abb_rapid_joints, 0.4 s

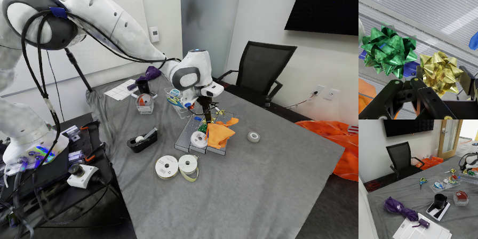R joints -21 54 -3 -78 -8 143 19, 707 -316 67, 10 -17 -98, 61 79 -8, 53. Camera 309 -654 537, 40 62 -67, 81 -58 -6
MoveAbsJ [-20.7,54.3,-2.6,-78.4,-8.0,142.8,19.4], vmax, fine, tool0;
g_MoveTo 52.8;

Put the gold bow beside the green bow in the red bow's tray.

MoveAbsJ [-21.4,54.5,-2.2,-78.5,-7.9,144.3,17.2], vmax, fine, tool0;
g_MoveTo 9.0;
